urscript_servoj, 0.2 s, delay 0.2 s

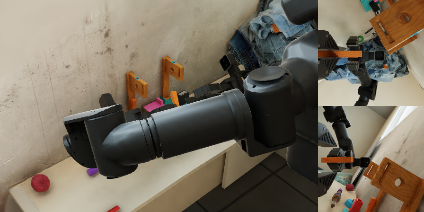R joints -59 -51 108 -99 -118 -14 50, 388 31 149, 17 97 17, 53 6 -85, 49. L joints 102 116 69 -90 102 20 -63, 380 122 148, -10 -99 -12, -53 -5 85, 14. Camera -318 775 904, 60 -51 -61, -65 -76 0
servoj([-1.0328, -0.8876, 1.8886, -1.7321, -2.0598, -0.2423, 0.8723]) # right
rq_move(138) # right
servoj([1.7749, 2.0316, 1.2018, -1.5634, 1.7757, 0.3532, -1.0979]) # left
rq_move(223) # left

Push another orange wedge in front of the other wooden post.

servoj([-1.0218, -0.8342, 1.8769, -1.7246, -2.0655, -0.2775, 0.8368]) # right
rq_move(150) # right
servoj([1.7746, 2.0320, 1.2044, -1.5621, 1.7741, 0.3523, -1.0981]) # left
rq_move(255) # left
